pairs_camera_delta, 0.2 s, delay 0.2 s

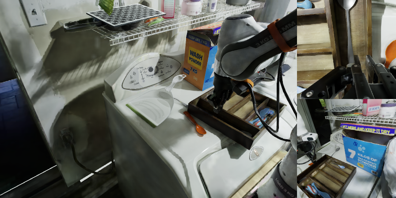R 273 38 760, 6 79 61, -81 39 -43, 17. Camera 557, 0 -81 -58

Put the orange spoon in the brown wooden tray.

position x=-106 y=-15 z=+5 rotation rx=+4.0 ry=+18.1 rz=+3.1 grip=+1
